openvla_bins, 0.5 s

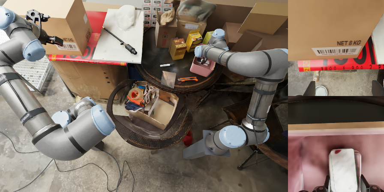R 513 -303 1346, 0 41 91, -40 84 -37, 49. L -488 -283 846, 1 -4 100, 99 10 -1, 88. Camera 1081, 2 -44 -90

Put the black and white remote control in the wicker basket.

125 97 61 127 124 119 27 128 128 128 128 128 128 255
